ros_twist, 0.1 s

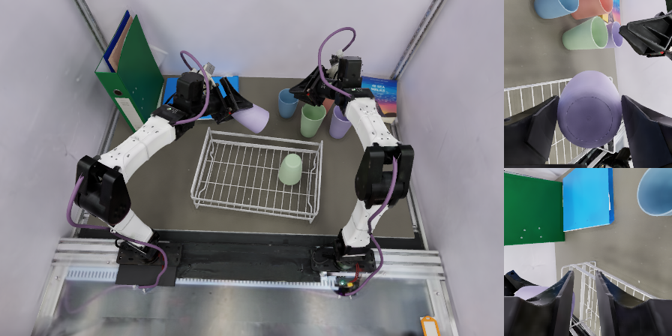R 481 -146 246, 63 64 -45, -2 -56 -83, 25. L 391 25 263, 62 -67 -41, -12 -60 79, 68. Camera -191 -28 970, 47 2 -88, 3 -100 0

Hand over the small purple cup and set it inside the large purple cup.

right_twist: {linear: {x: -0.091, y: -0.001, z: 0.114}, angular: {x: 0.92, y: 0.11, z: -0.15}}
right_gripper: {position: 0.026}
left_twist: {linear: {x: 0.064, y: -0.023, z: 0.047}, angular: {x: -1.01, y: 0.26, z: 0.26}}
left_gripper: {position: 0.028}
